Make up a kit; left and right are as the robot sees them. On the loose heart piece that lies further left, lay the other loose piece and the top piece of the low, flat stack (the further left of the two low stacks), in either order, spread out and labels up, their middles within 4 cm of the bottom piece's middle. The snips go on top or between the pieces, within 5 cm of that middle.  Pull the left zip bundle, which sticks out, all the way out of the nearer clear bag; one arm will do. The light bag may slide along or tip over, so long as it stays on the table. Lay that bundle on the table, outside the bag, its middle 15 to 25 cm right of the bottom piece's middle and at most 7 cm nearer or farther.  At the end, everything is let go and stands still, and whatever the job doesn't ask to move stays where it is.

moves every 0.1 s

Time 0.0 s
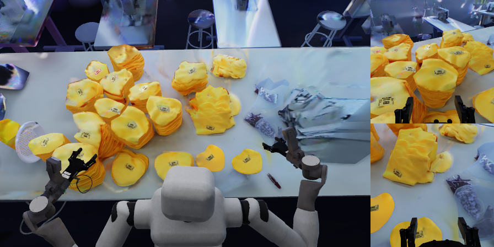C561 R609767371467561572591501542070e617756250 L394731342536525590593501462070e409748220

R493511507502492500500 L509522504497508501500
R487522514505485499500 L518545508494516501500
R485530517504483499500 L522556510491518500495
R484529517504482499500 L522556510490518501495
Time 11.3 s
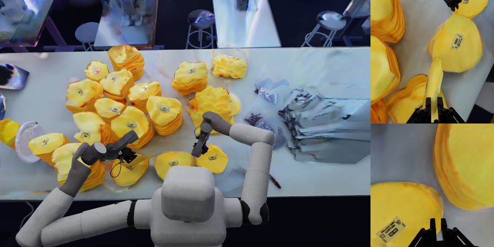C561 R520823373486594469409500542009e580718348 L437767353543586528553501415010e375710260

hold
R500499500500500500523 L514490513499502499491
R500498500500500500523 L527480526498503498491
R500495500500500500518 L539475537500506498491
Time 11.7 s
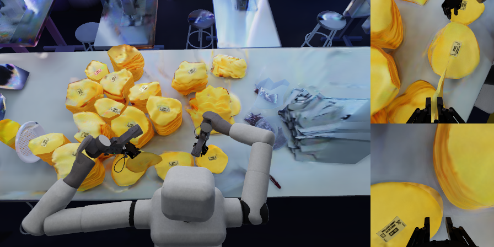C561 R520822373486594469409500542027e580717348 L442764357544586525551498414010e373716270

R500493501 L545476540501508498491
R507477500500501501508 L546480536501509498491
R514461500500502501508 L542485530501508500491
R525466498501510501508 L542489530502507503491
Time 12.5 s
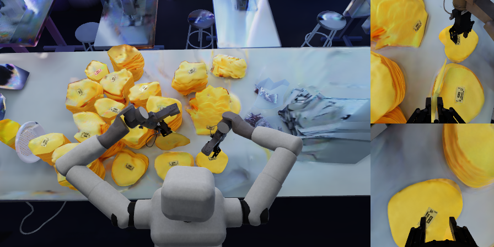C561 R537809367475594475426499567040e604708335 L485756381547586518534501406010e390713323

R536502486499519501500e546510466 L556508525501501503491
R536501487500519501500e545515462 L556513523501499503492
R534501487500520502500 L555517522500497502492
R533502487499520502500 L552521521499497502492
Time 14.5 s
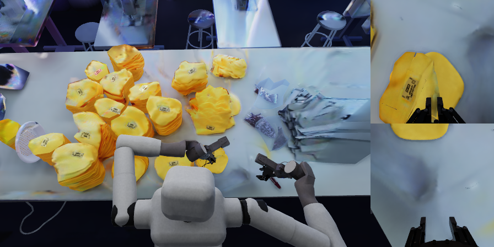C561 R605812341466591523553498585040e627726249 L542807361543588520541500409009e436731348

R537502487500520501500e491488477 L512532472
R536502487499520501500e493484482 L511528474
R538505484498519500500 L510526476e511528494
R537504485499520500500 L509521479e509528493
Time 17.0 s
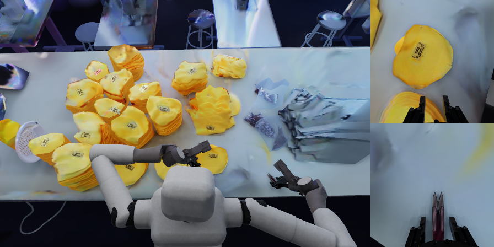C561 R627825334476591535583500556040e628713250 L515791352548586518536500407029e405731335

L440473508502501497500
L440473508501501497500
L440473508502501497500
Re501493506 L439473509502501497500e461478435
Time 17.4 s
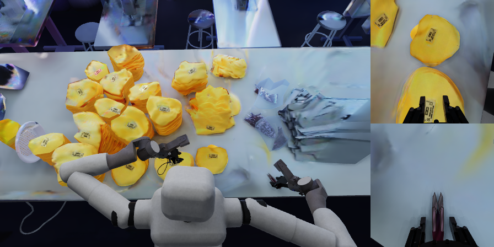C561 R627825334476591535582500557040e628713250 L495782355552584518533500406029e385726317

Re502492507 L439474508502501497500e470480435
L462484507
L486494504
hold
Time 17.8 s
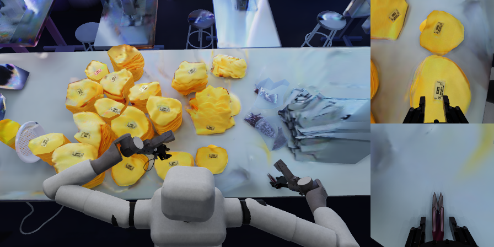C561 R627825334476591535582500557040e628712252 L480775358554582519532501405029e376721301

hold
hold
hold
hold
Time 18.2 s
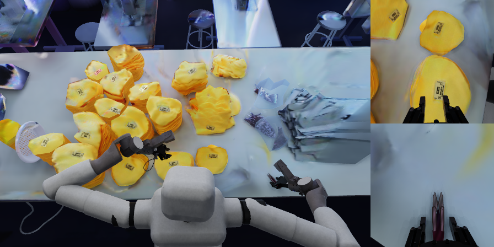C561 R627825334476591535582500557040e628712252 L479775358554582519532501405029e376721301

hold
hold
hold
R500500501500500500460
R500500501500500500460
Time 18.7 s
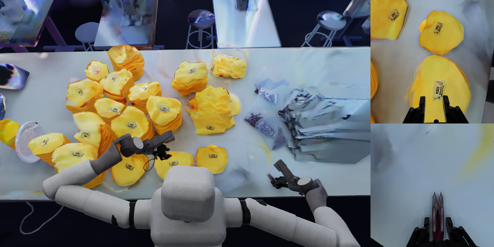C561 R627825334476591535582500557028e628711252 L480775358554582519532500405029e376721301

R500500500500500500473
R501501500500500500486
R501501500500500500486
R500501500500500500486
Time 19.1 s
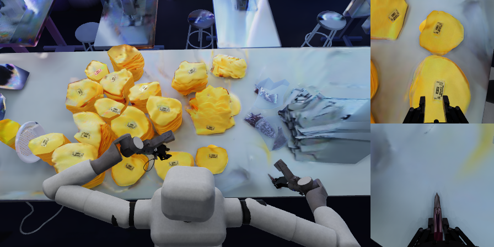C561 R628825334476591535582500557015e628711252 L480775358554582519532500405029e376721300

R494485501e497489497
R490469502e494482490
R476465506500498500490
R464470510
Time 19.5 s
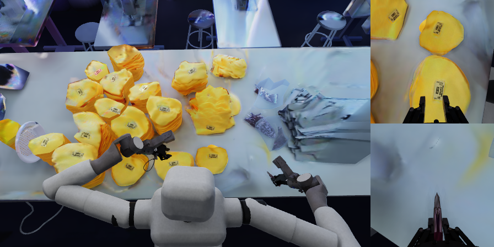C561 R621815336476591534582500557015e627707250 L480775358554582519532500405029e376721300

R447481517501496500490
R439491521501495500490
R432496522501493501490e511506528
R432496522501493501490e512509535
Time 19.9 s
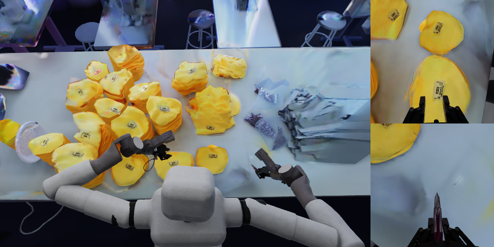C561 R598811345475591534579499561015e629709256 L480775358554582519532500405029e376721300

R433499518499494500490
R433498520500494501490
R432496522501493501490
R433496522501494501490
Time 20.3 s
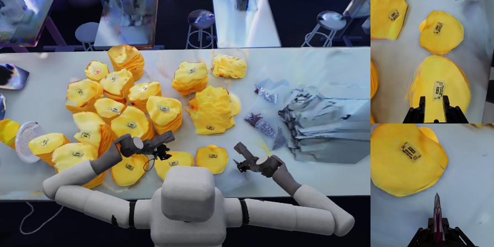C561 R573811354473591531575500566015e633718273 L480775358554582519532500405029e376721300

R431496522501494501490
R433497521500493500490
R441504518500494501490
R449511516501496501490
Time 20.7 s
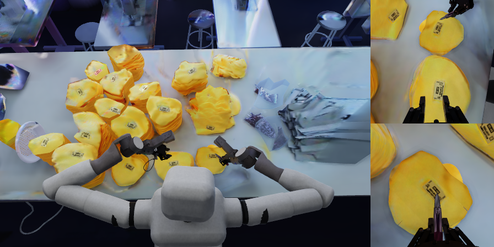C561 R550812363470591530571500571015e630729296 L480775358554582519532500405029e376721300

R462519510e482531535
R468524506e482531526
R483521501
R493514498
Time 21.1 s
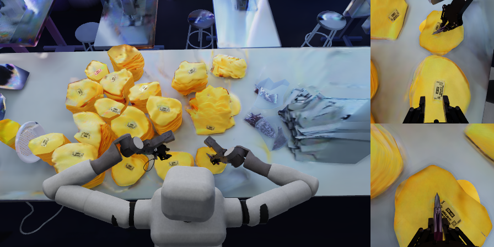C561 R540819366470591529570500572015e625738306 L480775358554582519532500405029e376721300

R500508500
R500506499
R500503500
hold
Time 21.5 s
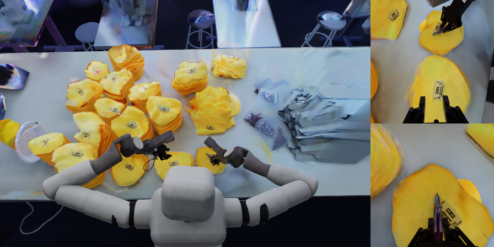C561 R540821366470591529570500572015e625739306 L480775358554582519532500405029e376721300

hold
hold
R500500500500500500519
R500499500500500500519
R500496500500500500515
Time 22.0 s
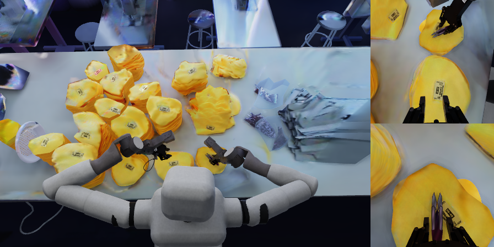C561 R540821366470591529570500572031e625738306 L480775358554582519532500405029e376721300

R500493500
R506475506501500500506
R512459512501501500506
R527461527502504500510
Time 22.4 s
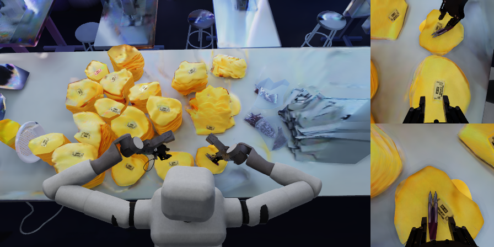C561 R542813366470591528570501572037e627735305 L480775358554582519532500405029e376721300

R538471535502507500507
R551485542502510500509
R554492544503511500506
R557496544502512500508
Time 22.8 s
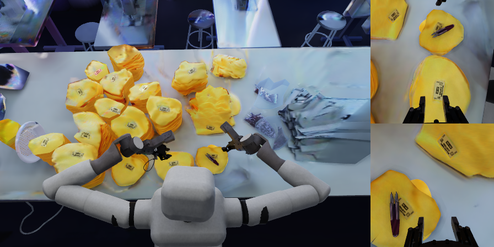C561 R559806380472590533577500564047e629730300 L480775358554582519532500405029e376721300

R556496542502511501505
R556496543502511500508
R556497543502512500506
R554496543502511501508
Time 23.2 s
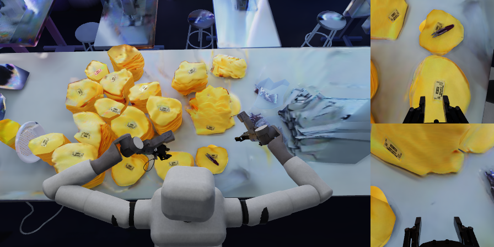C561 R584805398477589539587500550057e630729300 L480775358554582519532500405029e376721300

R554496542502511501505
R554496543502511500508
R553496542502511500506e491510518
R553496542502511501508e488512521
